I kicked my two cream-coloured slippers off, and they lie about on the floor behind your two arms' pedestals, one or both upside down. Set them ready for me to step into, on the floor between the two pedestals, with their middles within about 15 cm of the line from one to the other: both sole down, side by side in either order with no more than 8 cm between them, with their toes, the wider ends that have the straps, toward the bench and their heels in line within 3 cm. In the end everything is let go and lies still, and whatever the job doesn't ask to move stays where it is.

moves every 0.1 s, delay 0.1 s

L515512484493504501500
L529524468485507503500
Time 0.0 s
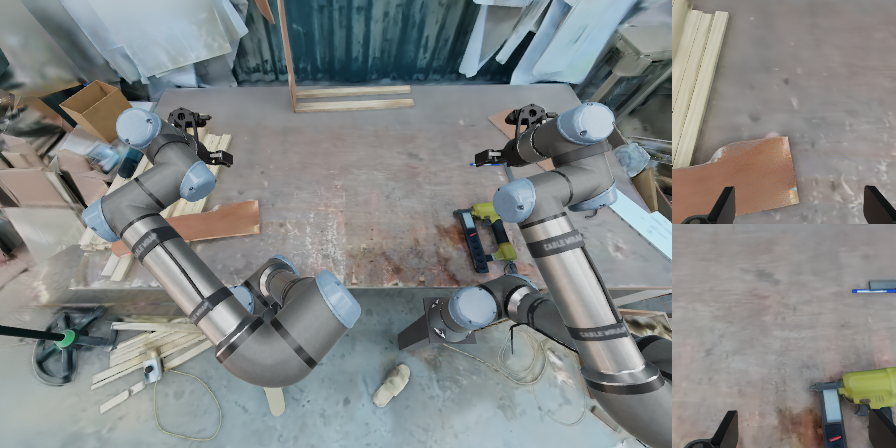C561 R614658383499588548600502499088 L407658386501588548600499501088

L546538447476513505500
L557550432470518507500
L562558422466523508500
L564562416463527508500
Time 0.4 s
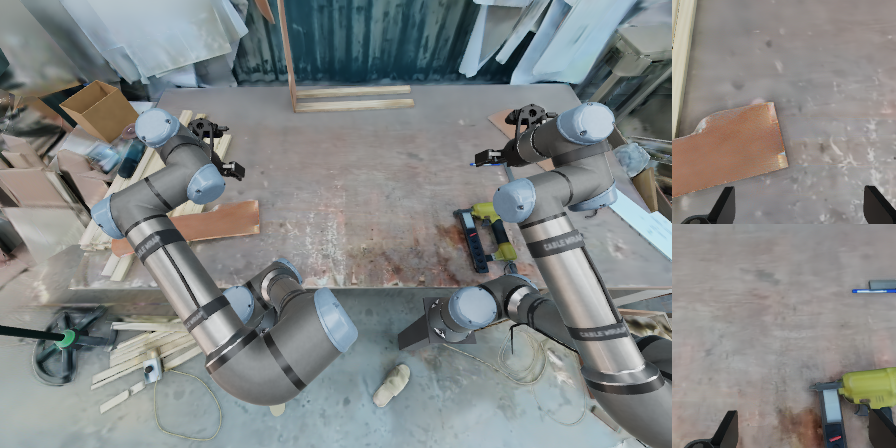C561 R614658383499588548600502499088 L417666376502595532600501492088

L562566414462532509500
L560568413461535509500
L556570413461539509500
L554570413461542509500
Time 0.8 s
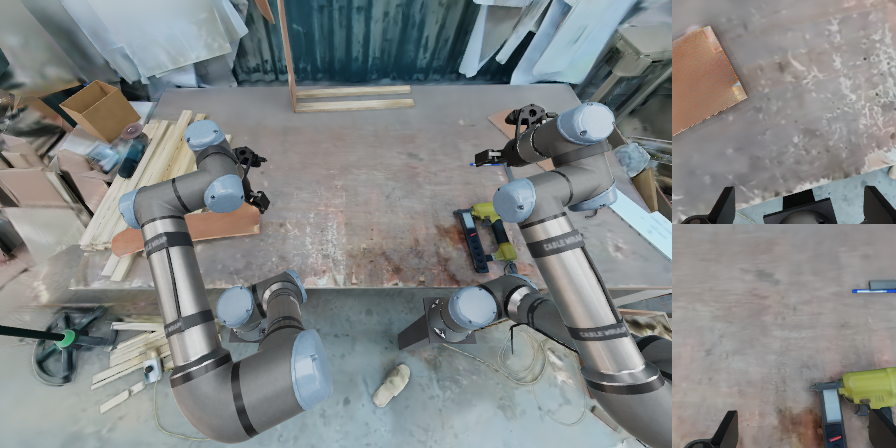C561 R614658383499588548600502499088 L434682357501600501595499467088

R484509489499491500500 L550570414461544510500
R468518478497481500500 L547570414460546511500
R449531464495469500500 L542570413461547512500
R436540454494460500500 L538570412461548513500
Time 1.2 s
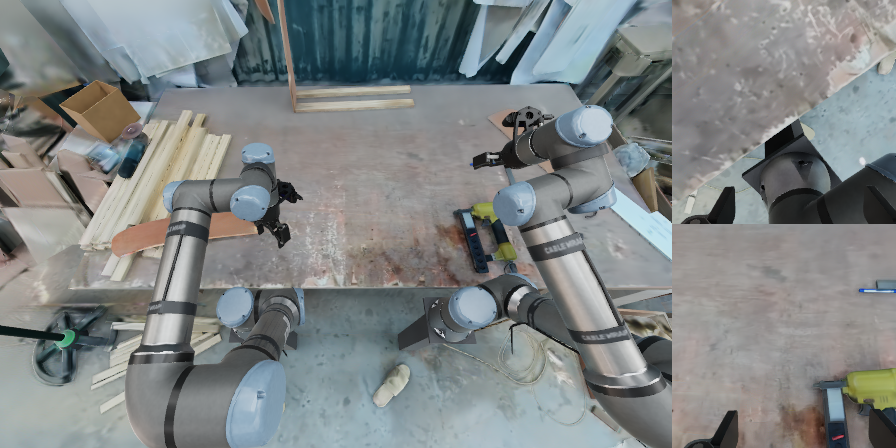C561 R611660381496588547600502505088 L448699337489595470577489438088

R428546447493454500500 L532569411462548514500
R424550443492450501500 L528569409463549516500
R423552441492448502500 L521568408464549517500
R422553440491447502500 L516568407465549518500
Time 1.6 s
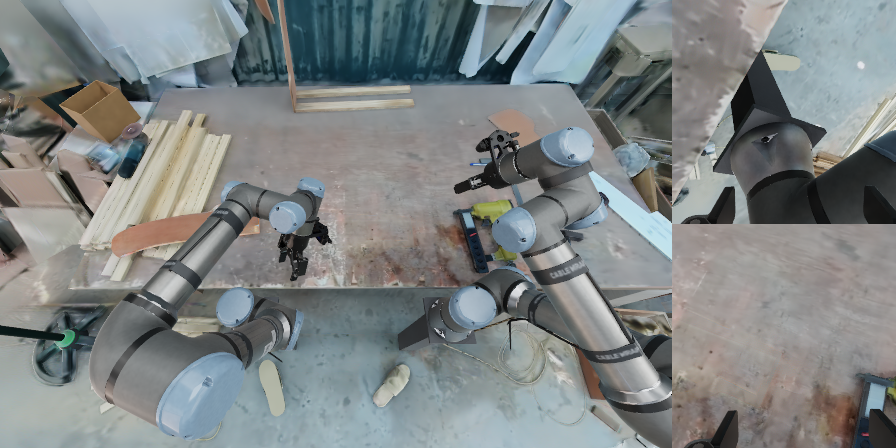C561 R595670369481591537591503540088 L458716316464579450549471418088

R423553439491446503500 L510570407467548519500
R423552438490445503500 L505572407469548520500
R424552438490445504500 L499576409472546520500
R425551437490444505500 L495579411474545520500
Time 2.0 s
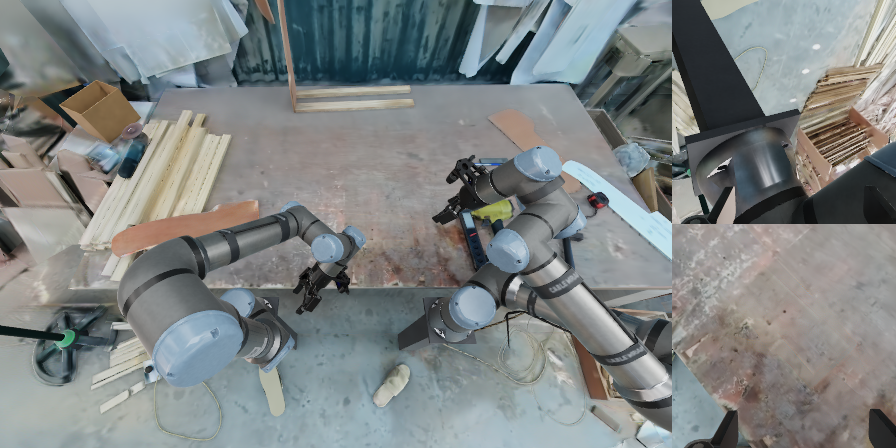C561 R576683354466593518565509576088 L462733295434557452520451415088

R425551437489444506500 L491585415477543519500
R426551437489444506500 L488590418479542517500
R427552436488444506500 L486596424481539514500
R429554436488445507500 L483601427482537512500
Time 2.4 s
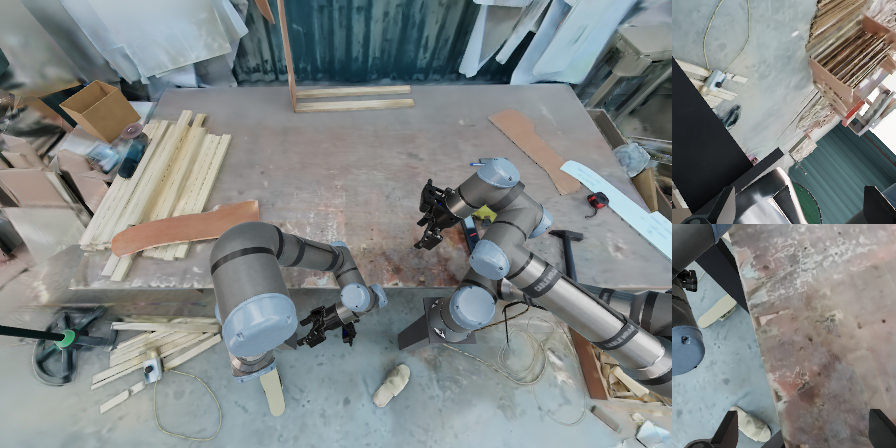C561 R558695338460591492523519596088 L462753274412537471498435424088

R431557436488445507500 L481606433484534510500
R434560436488446507500 L480609436485532508500
R438565435489447506500 L478612441485530506500
R442569435489448506500 L477614445486528505500
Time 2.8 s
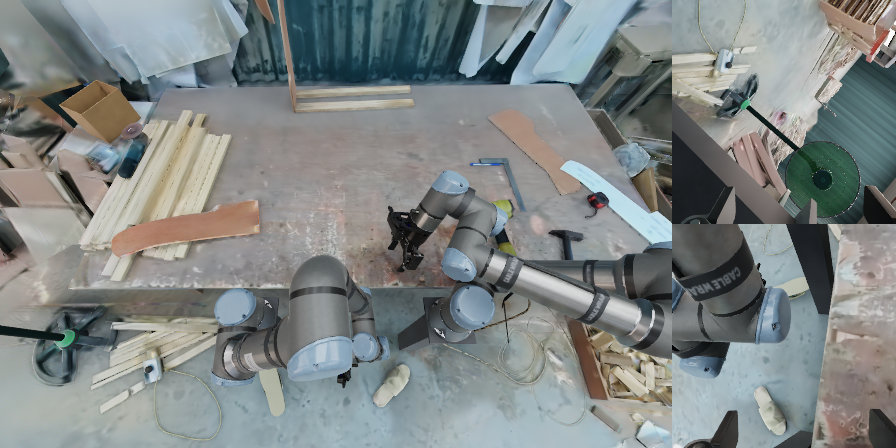C561 R542709323466587465477528593088 L459777257404527493483424437088

R449574435490450506500 L476616448486527504500
R454578435491451505500 L475618451486526503500
R462583436493452505500 L474619454485525502500
R469587436494453505500 L473620456485524501500
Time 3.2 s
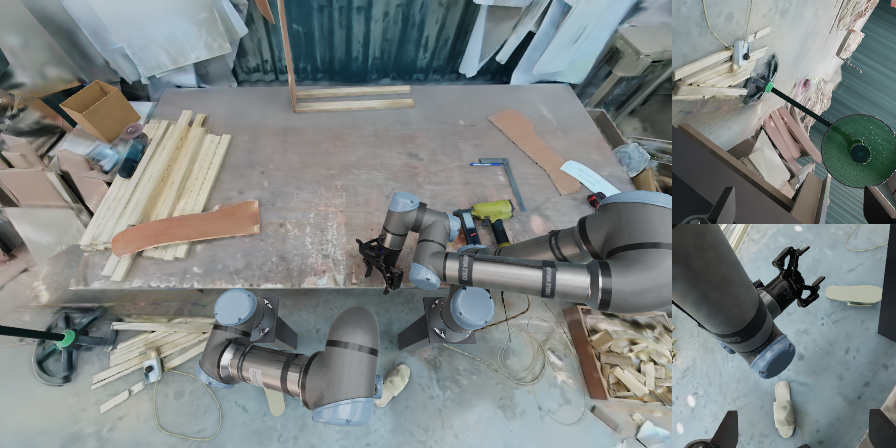C561 R529726307482582446440533572088 L455805244404524513473417452088

R477591437495454504500 L472620458485524500500
R484594437496455504500 L472620459485523500500
R493596438498455504500 L471621459484523499500
R499597440499456504500 L471621460484523499500
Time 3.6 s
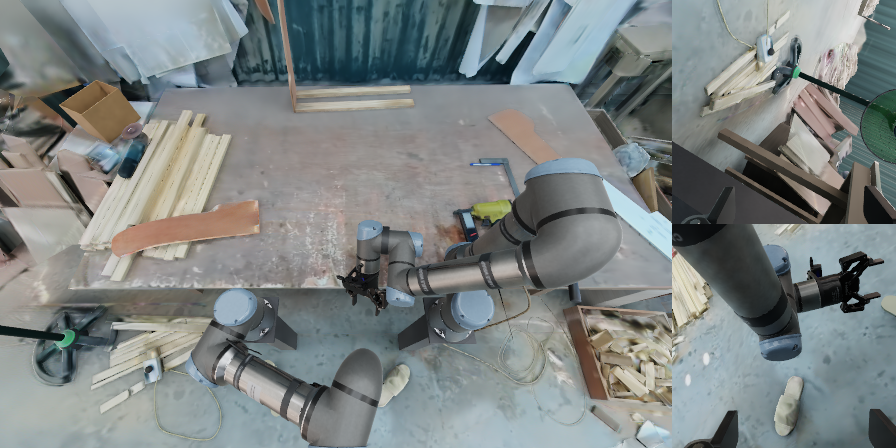C561 R522747292501580439416533542088 L449833234408527529465412469088

R507598442500455505500 L471620460483523499500
R512599445501455505500 L471620460483523499500
R518600448501455506500 L470619459482523498500
R521600450502454506500 L469619458482523498500
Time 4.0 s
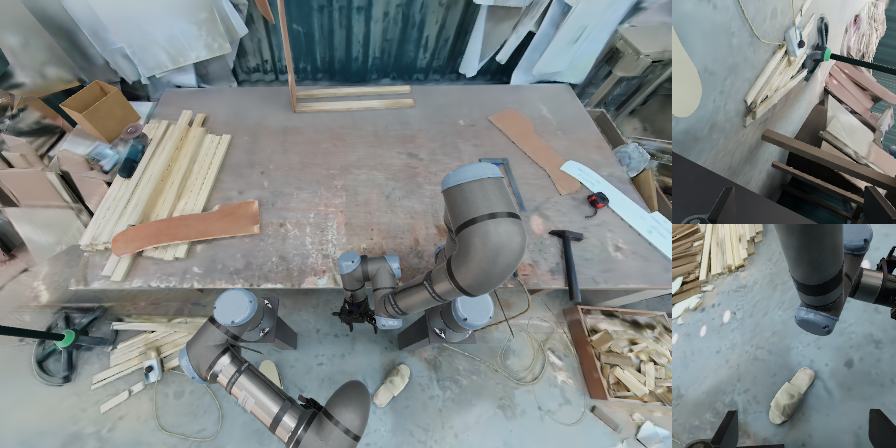C561 R523771277520580443405530508088 L443862224415533541459409489088

R524601453503453507500 L468617456481523498500
R526601456503452508500 L467616454481523498500
R527597460503453508500 L466611453481523498500
R527594464503455508500 L466607453481523497500
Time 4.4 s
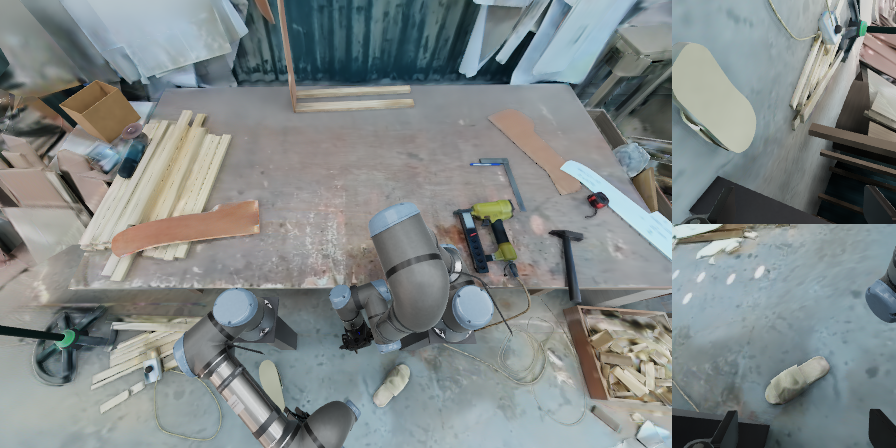C561 R529795266536582456407525472088 L437891213425542551457410511088

R524583470503460508500 L468594457482521497500
R522574475502464507500 L470582461483519498500
R516553483501474505500 L477558473488513498500
R510534489501483503500 L485537483492508499500
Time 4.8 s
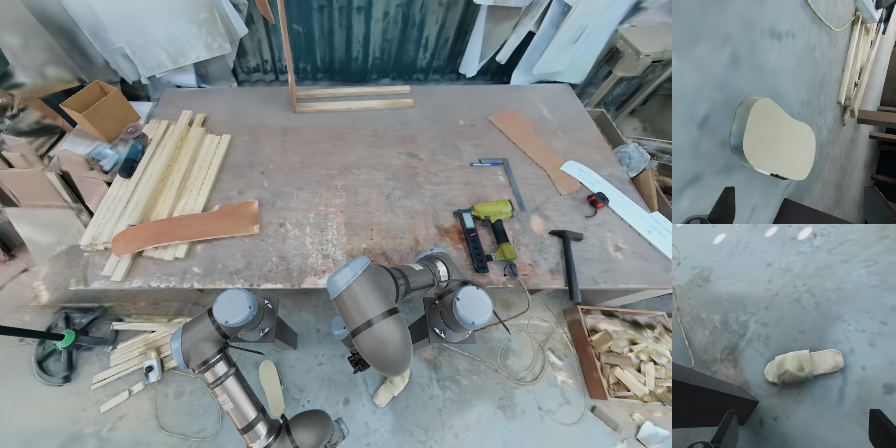C561 R535815258543586472421520442088 L430914202436552556458415531088

R506519494500491502500 L491520491496505500500
R503509497500496501500 L495510496498502500500
R501505499 L497505498
R500502500 L498502499
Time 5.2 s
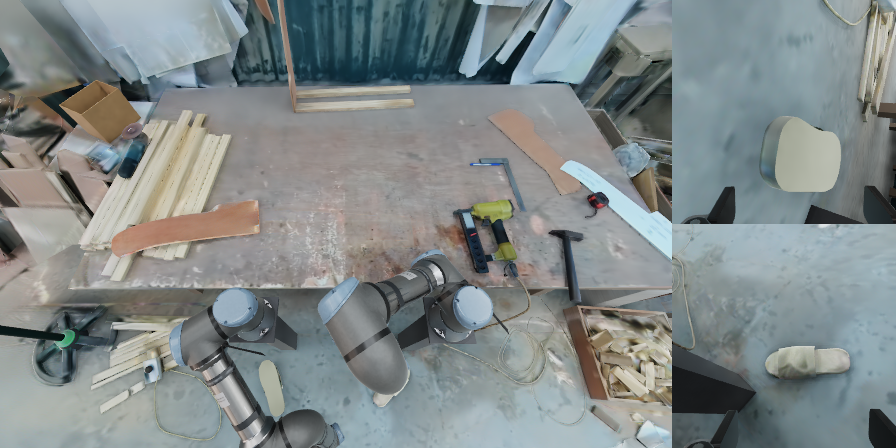C561 R537822256544587476427519434088 L427921198440556557459417538087

hold
hold
hold
hold
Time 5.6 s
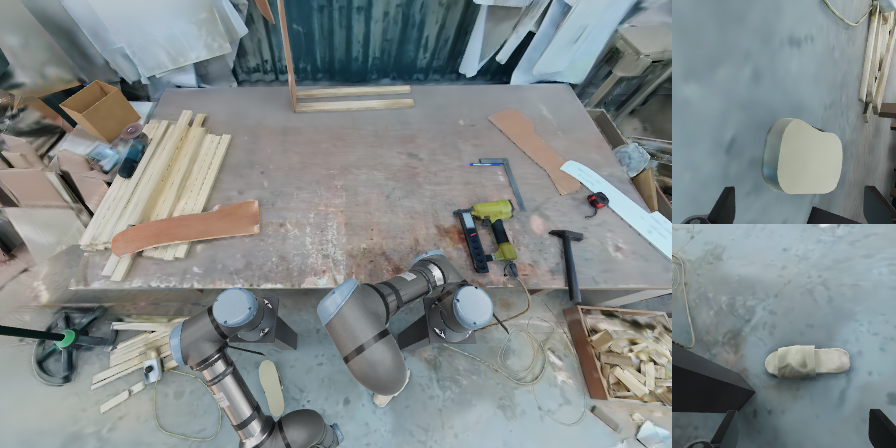C561 R537822256544587477428519433088 L427921198440556557459417538087

hold
hold
hold
hold
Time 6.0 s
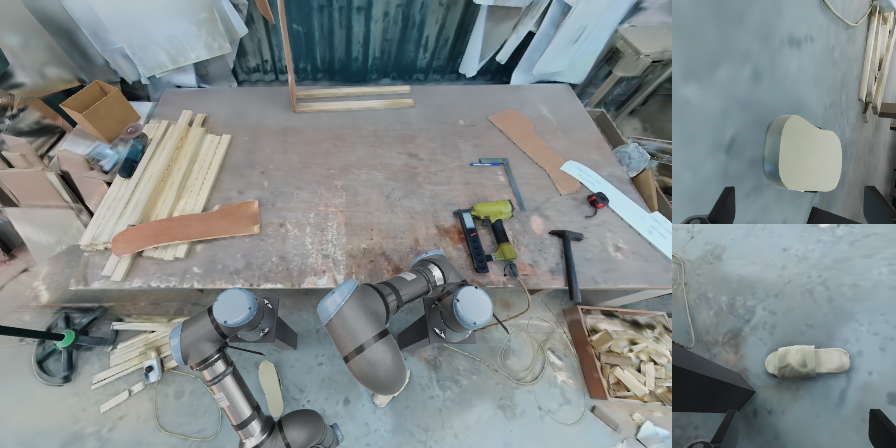C561 R537822257544587477428519434088 L427921198440556557459417538087

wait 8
L491511511
L483521522
L473532533
L464539542
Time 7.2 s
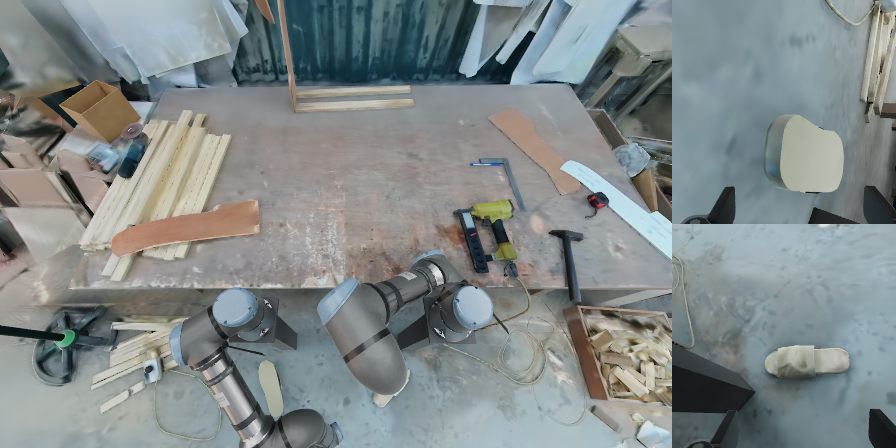C561 R537822256544587476427519434088 L426923200440556557459417538087

L462538542
L463536539
L472526529
L481517520
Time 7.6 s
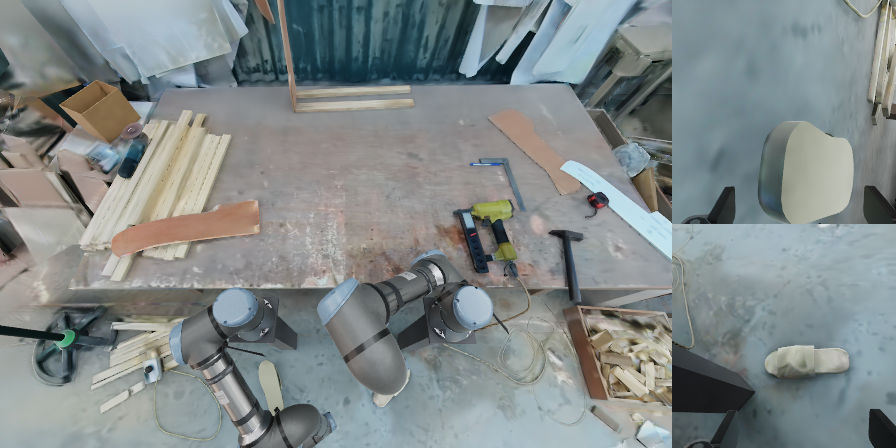C561 R537822256544587476427519434088 L418932208440556557459417538087

L489510512
L493505507
L496503504
L497502503
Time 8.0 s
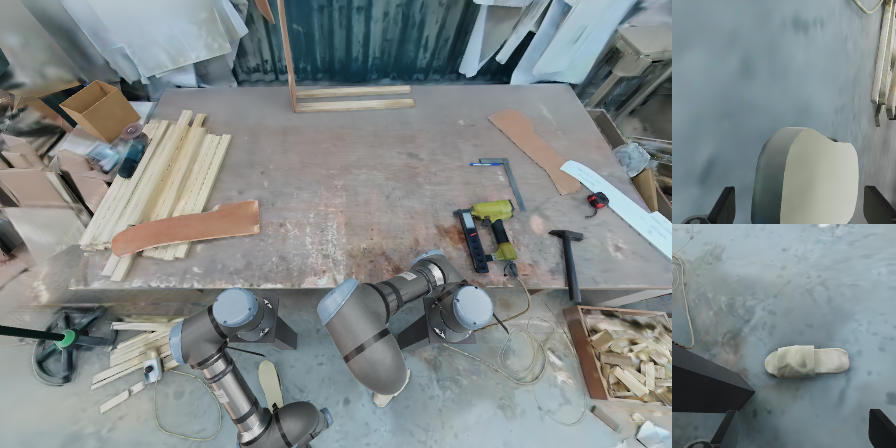C561 R537822256544587476428519434088 L414935212440556557459417538087

L497501502
L498501502
hold
hold
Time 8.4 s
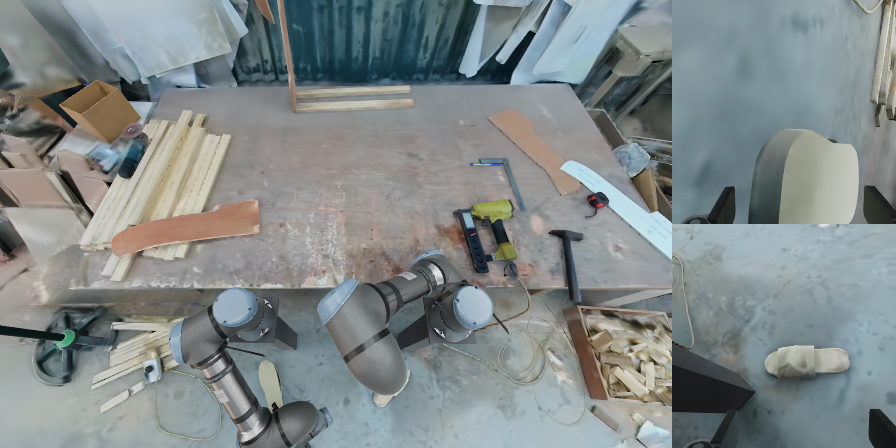C561 R537822256544587476428519434088 L414935212440556557459417538087

hold
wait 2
R504521493501489503500 L501499499500500500460
R508541486501479505500 L501498499500500500460
R512566477501466508500 L501498499500500500460
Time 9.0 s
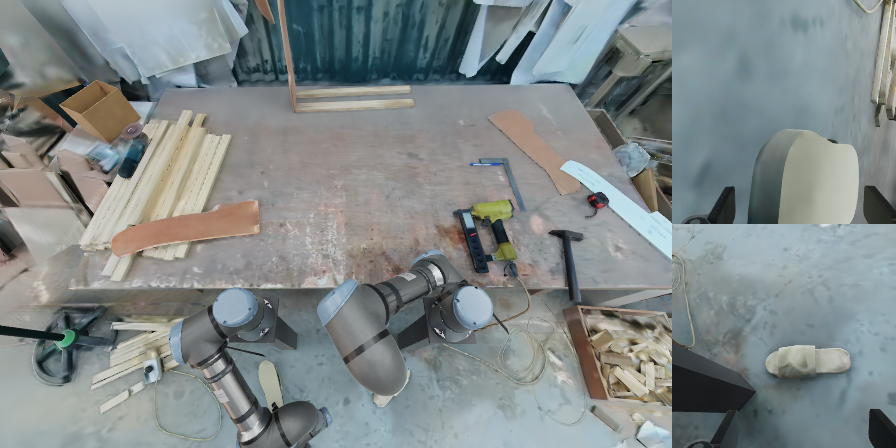C561 R538823256544587478429519432088 L413935212440556557459417538087

R515585471501458511500 L501497499
R515597467500452512500 L501497498500500500460
R515604465500450513500 L501496498500500500460
R514608463499449513500 L501492498500500500460
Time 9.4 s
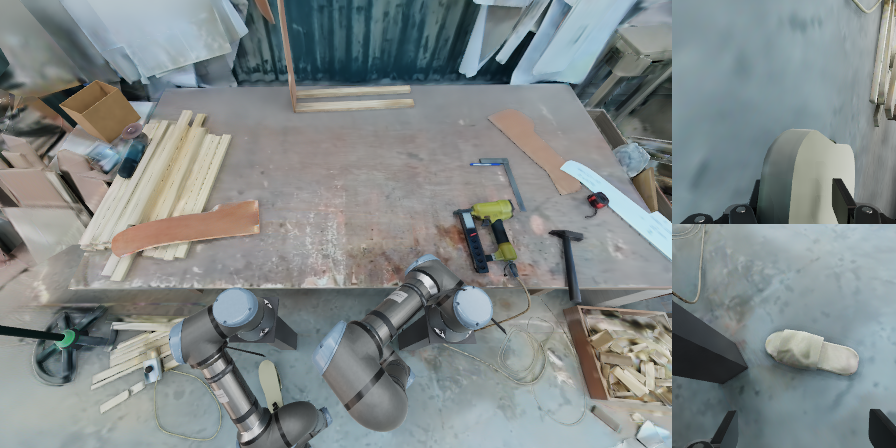C561 R541842250542591492453514413088 L413935213439555557459417538049

R512610461498450513500 L501489498500500500460
R510611458497451513500 L500478500499500500460
R509611456496453512500 L498469501499500499464
R507611453496455511500 L496446505501499496465
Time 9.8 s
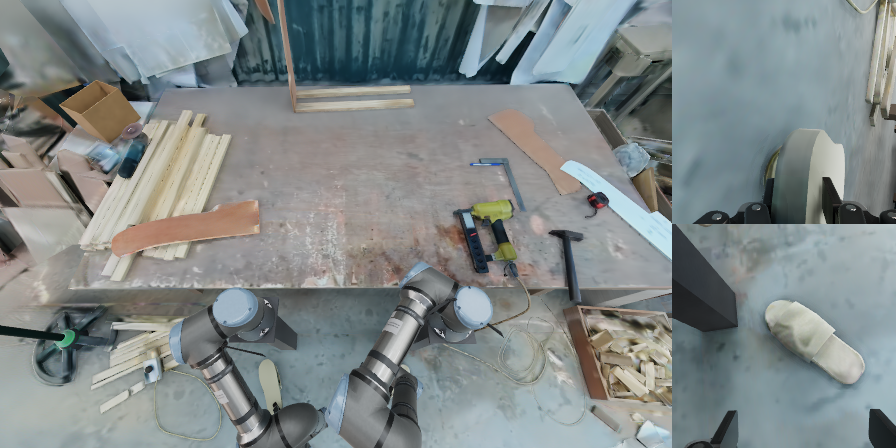C561 R544868241532595506491510401088 L413932213439555557460417537034

R506610451495457510500 L494426508503499492466
R504610450495460508500 L507428506509496479469
R503609448495462507500 L522437503514493467473
R500609448495465505500 L544456498517490455478
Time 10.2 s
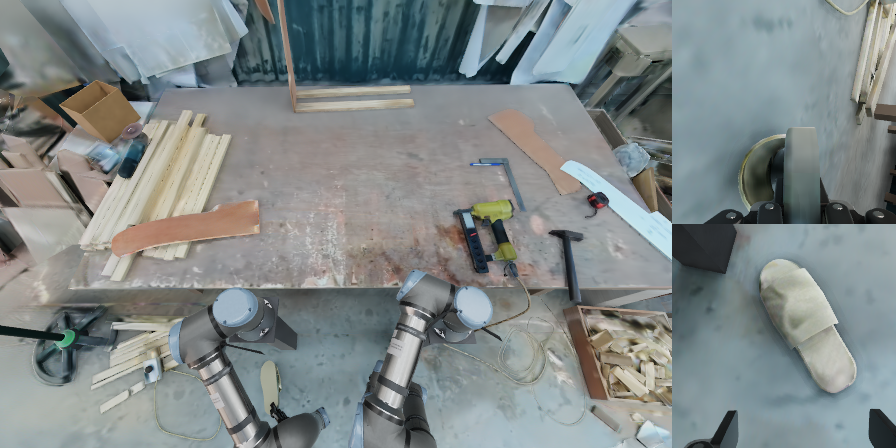C561 R546895229520597512527506404088 L413918214443557558453419534022

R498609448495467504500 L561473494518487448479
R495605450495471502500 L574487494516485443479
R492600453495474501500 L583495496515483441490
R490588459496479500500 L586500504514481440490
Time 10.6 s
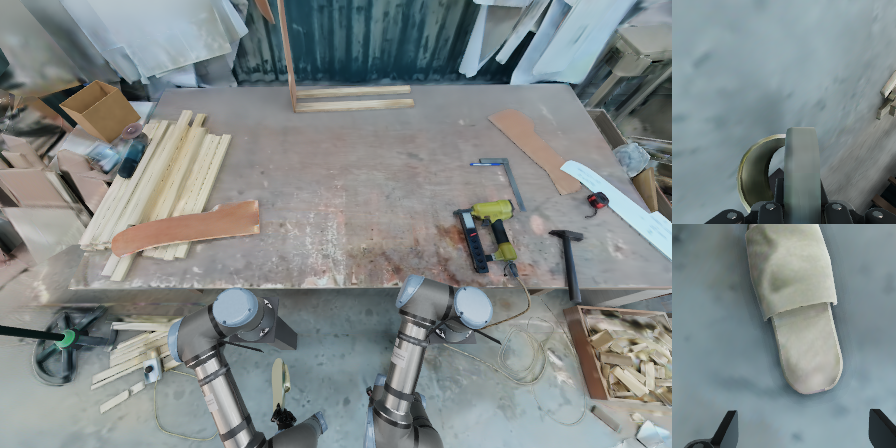C561 R546921217514598513552504415088 L425910215462567564422440516021

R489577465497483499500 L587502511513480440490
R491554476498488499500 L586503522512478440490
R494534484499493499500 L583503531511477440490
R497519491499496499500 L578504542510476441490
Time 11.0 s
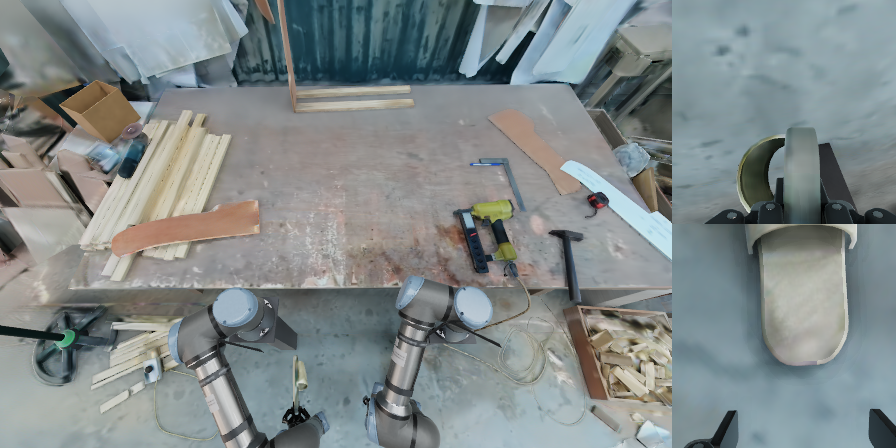C561 R544940209512598512565501424088 L446910218486571569401484496021

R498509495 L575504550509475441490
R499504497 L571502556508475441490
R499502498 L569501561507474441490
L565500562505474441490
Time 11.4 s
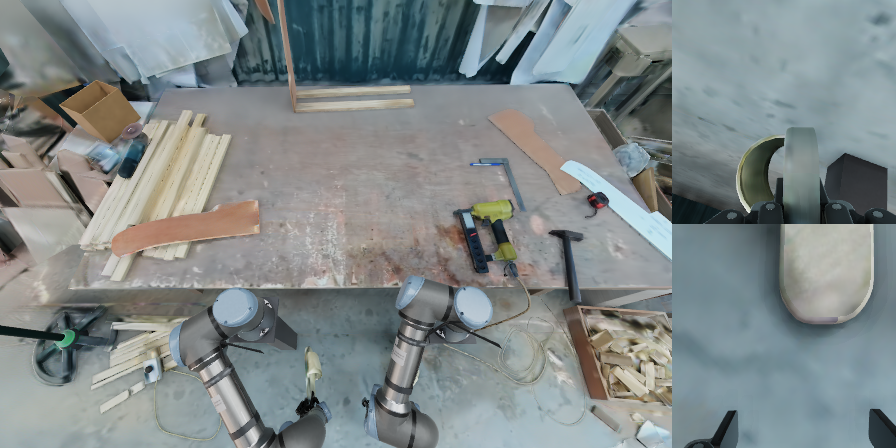C561 R544943207513598512567500425088 L464911229505566575409533477021

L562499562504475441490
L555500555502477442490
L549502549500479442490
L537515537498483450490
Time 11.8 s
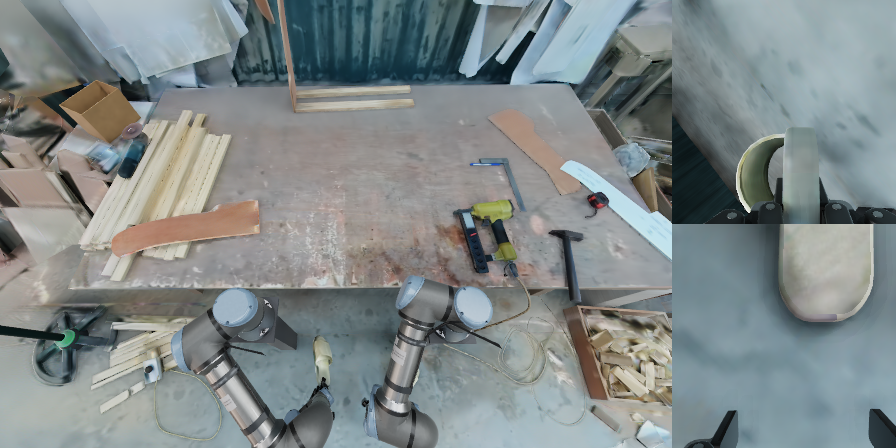C561 R544943207513598512567500425088 L478911244518555581442573464021

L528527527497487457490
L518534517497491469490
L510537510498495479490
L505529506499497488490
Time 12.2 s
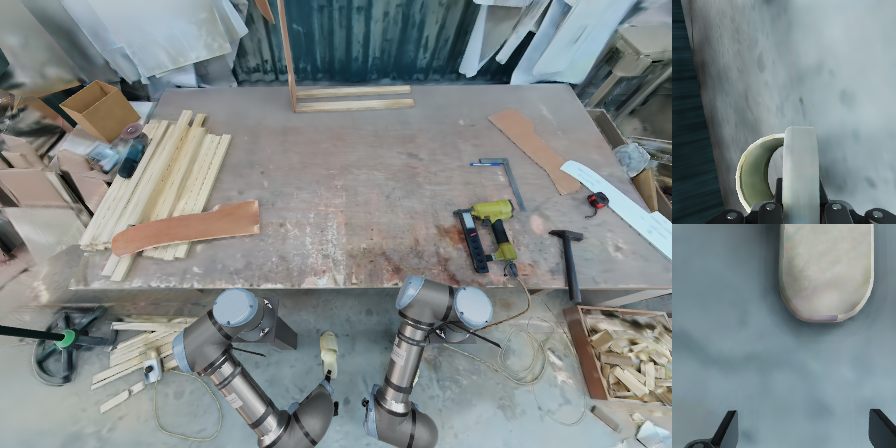C561 R544943207513598512567500425088 L485917252527547584477588458021

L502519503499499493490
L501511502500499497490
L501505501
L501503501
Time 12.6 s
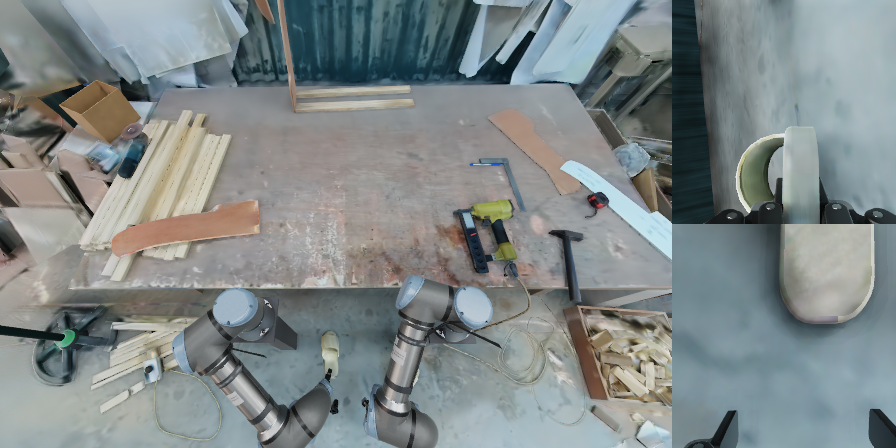C561 R544943207513598512566500425088 L486922253529545584485589457021

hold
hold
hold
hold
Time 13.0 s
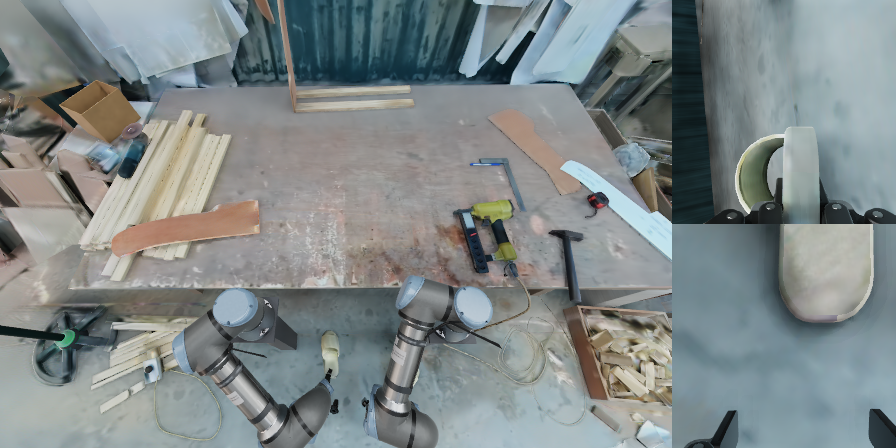C561 R544943207513598512567500425088 L486923253529545584485589458021

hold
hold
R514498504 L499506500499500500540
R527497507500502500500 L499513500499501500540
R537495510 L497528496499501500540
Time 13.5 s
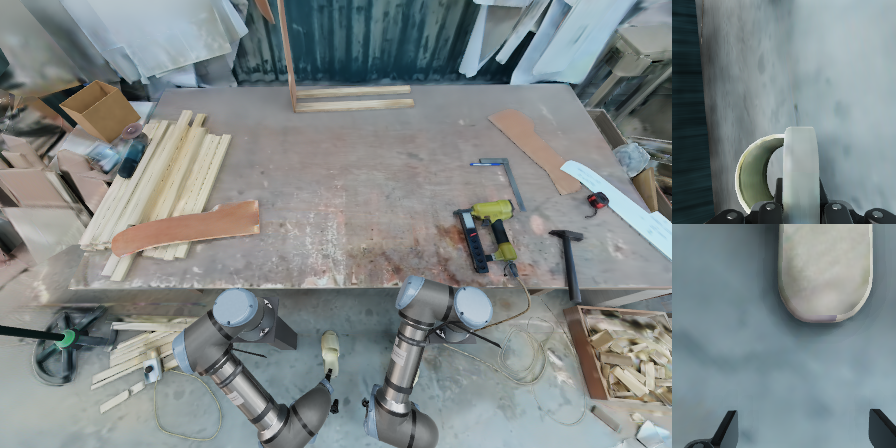C561 R544943207513598512567500425088 L486923253529545584485589458021

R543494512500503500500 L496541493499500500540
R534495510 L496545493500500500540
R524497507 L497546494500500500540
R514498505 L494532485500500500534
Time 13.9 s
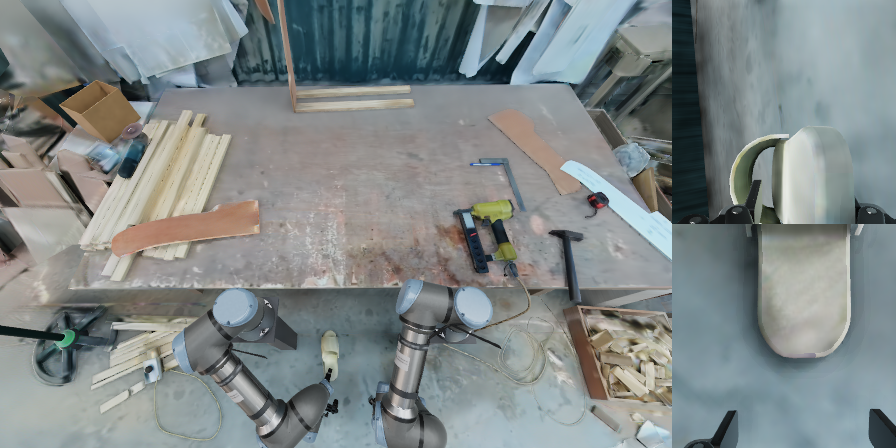C561 R553942209513599511565500424088 L486931252529545584485589457057

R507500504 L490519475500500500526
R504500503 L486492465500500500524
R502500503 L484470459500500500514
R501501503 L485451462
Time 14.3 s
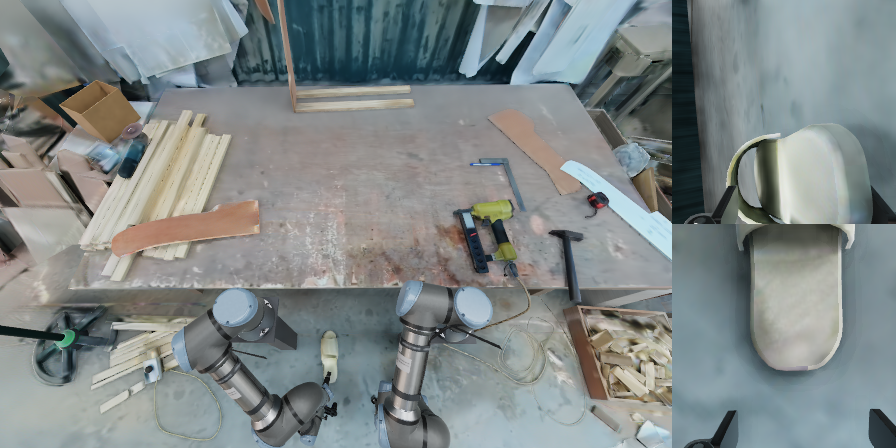C561 R555941210513599511565500424088 L484937248529545584485589457086

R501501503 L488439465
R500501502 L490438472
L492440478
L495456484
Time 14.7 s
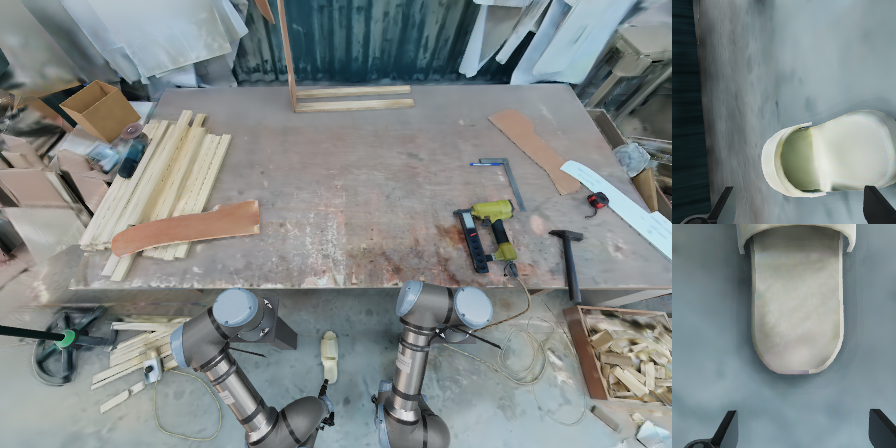C561 R556942210513599511565500424088 L481924240529545584485589458087

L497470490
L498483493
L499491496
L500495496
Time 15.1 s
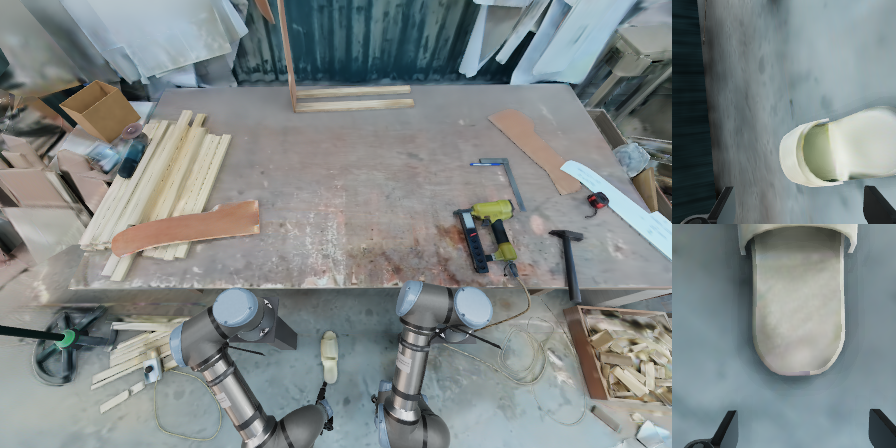C561 R556942211513598511565500424088 L480916237529545584485589458087

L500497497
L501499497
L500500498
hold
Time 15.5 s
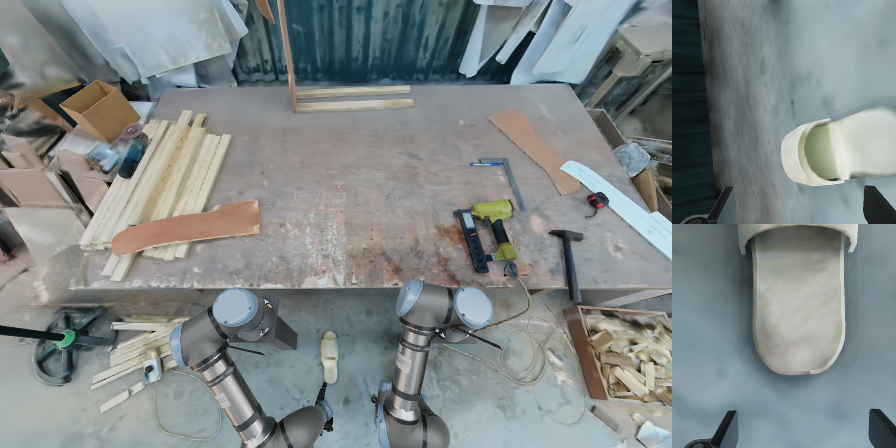C561 R556942210513598511565500424088 L480915236529545584485589457087

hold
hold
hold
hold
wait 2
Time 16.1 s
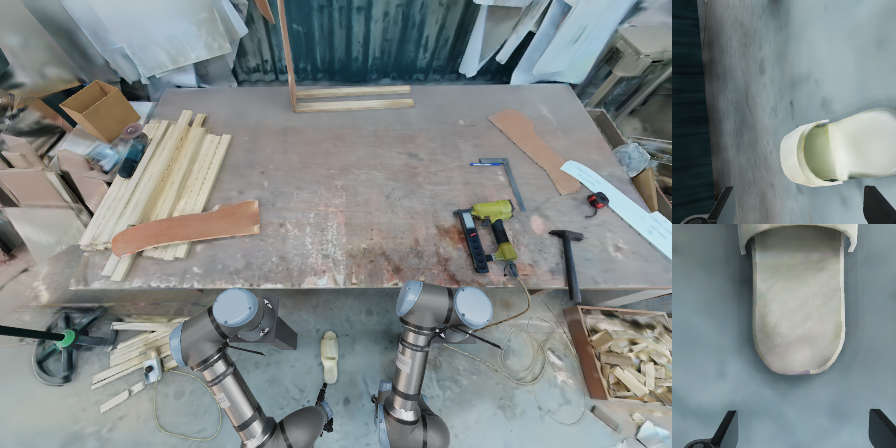C561 R556942210513598511565500424088 L480915236529546584485589457087

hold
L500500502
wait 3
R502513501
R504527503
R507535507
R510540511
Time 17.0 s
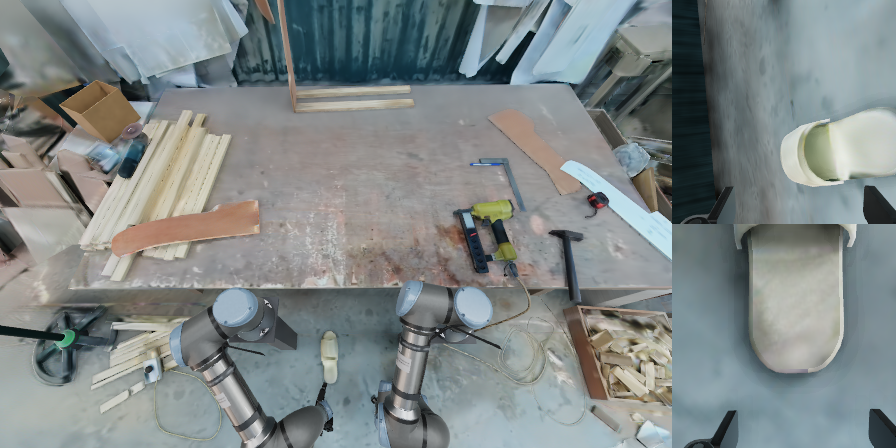C561 R556944210513599511565500424088 L480915236529545584485589457087

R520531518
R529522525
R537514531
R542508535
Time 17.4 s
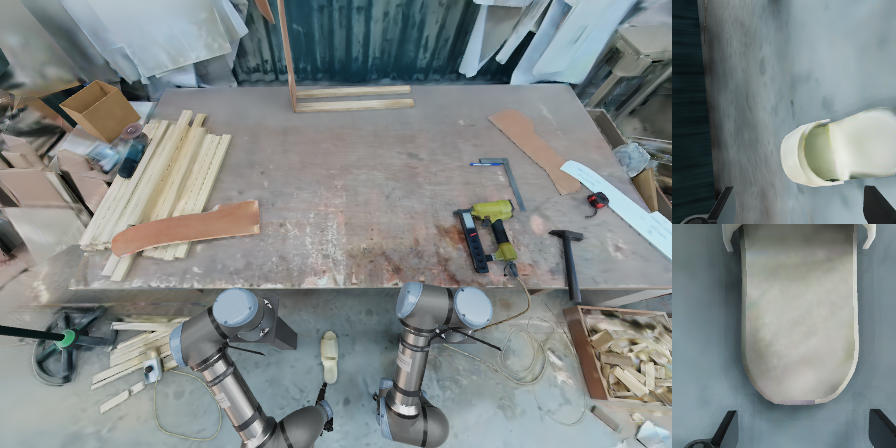C561 R560952213513599511565500424088 L480915236529545584485589457087

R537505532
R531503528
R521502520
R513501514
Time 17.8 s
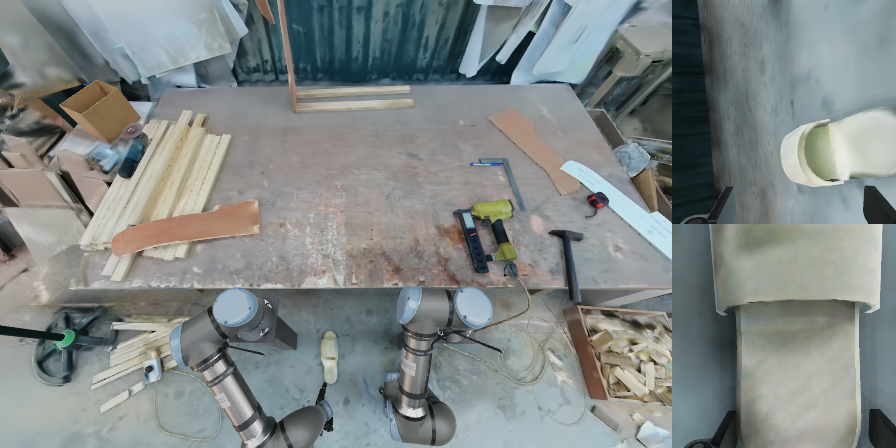C561 R568953220513599511565500424088 L480915236529545584485589457087

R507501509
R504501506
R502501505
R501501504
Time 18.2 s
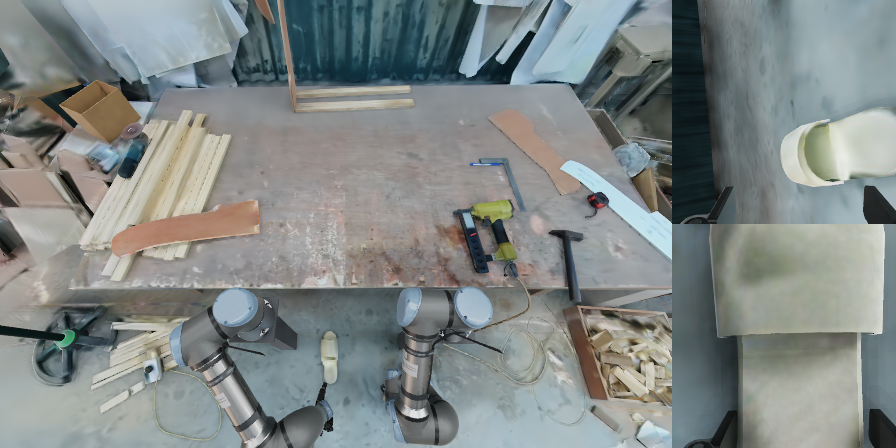C561 R570953222513599511565500424088 L480915236529545584485589457087

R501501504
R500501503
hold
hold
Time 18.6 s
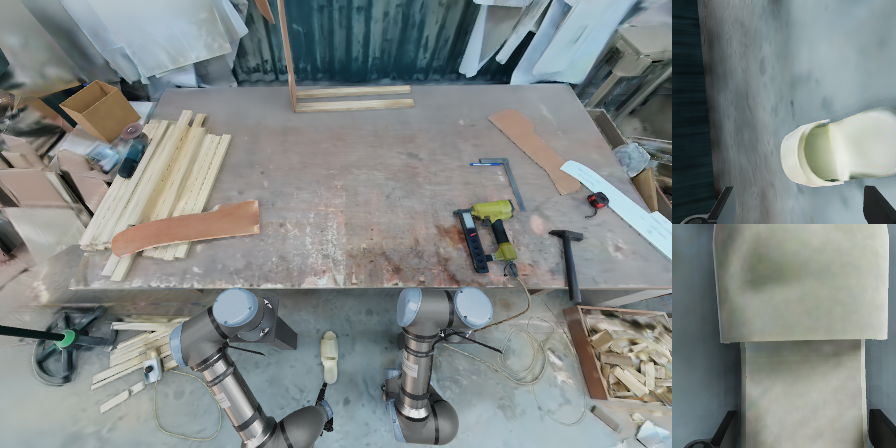C561 R571953223513599511565500424088 L480915236529545584485589457087

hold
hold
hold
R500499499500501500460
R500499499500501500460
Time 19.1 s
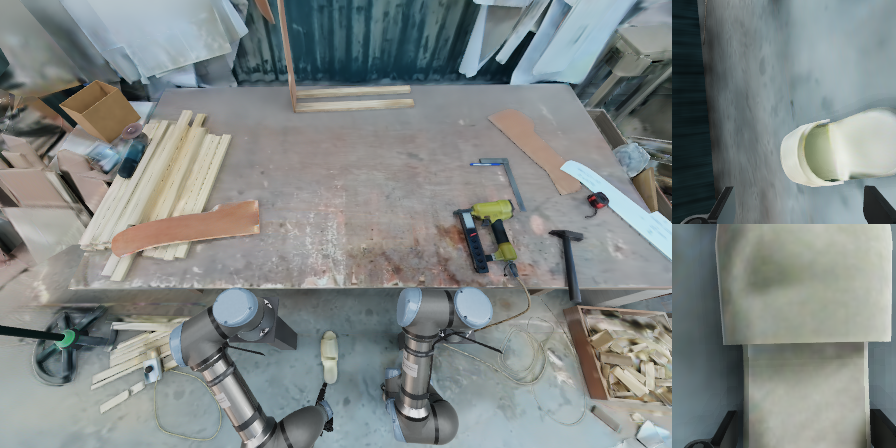C561 R570953223513598511565500424088 L480915236529545584485589457087

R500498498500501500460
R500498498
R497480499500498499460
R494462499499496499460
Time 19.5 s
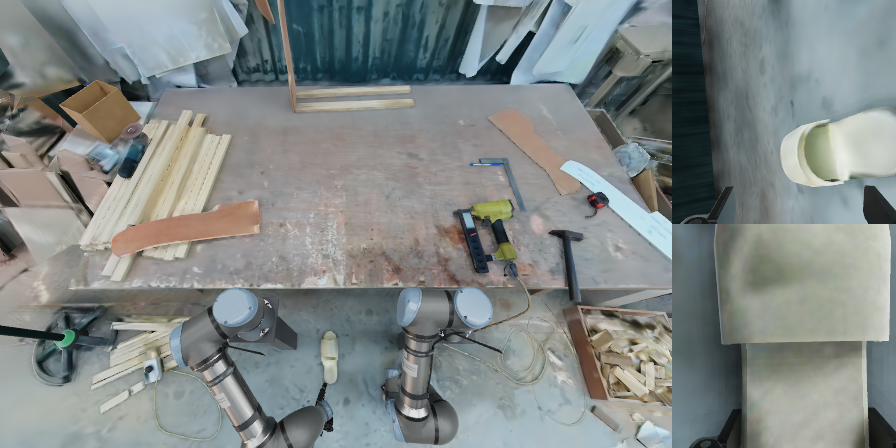C561 R570953223513598512564500423083 L480915236529545584485589457087

R473455504498489499460
R454454509498482499490
R435465520498476501490
R423477530498472502490
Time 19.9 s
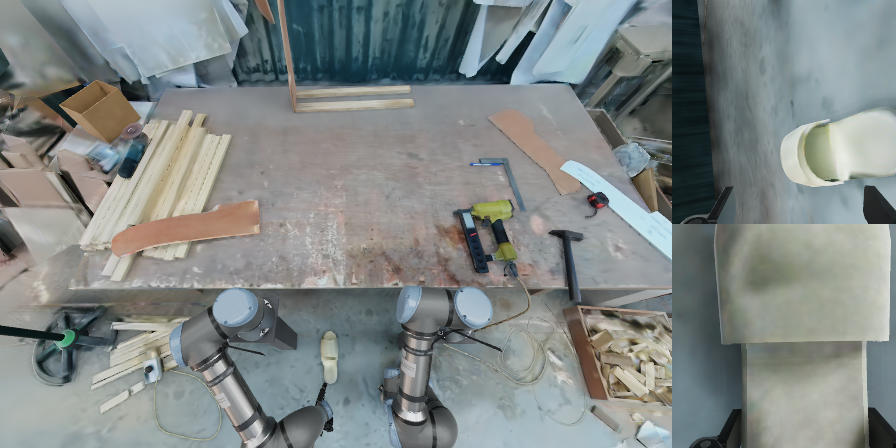C561 R565944224513598512570499428083 L480915236529545584485589457087

R419486542499469502490
R418492551501468502490
R420495557502467501490
R421496561502466501490
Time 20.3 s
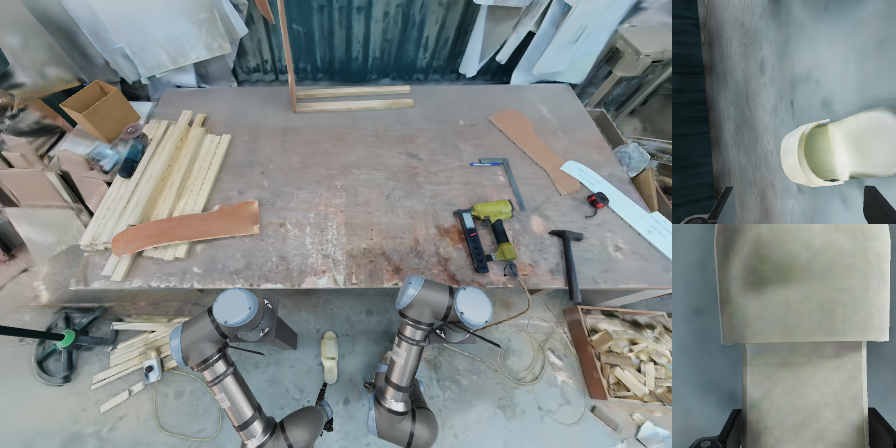C561 R546940232509599513585499448083 L480915236529545584485589457087

R425501561502467500490
R428506558502467500490
R442521546501472500490
R455534535501477499490
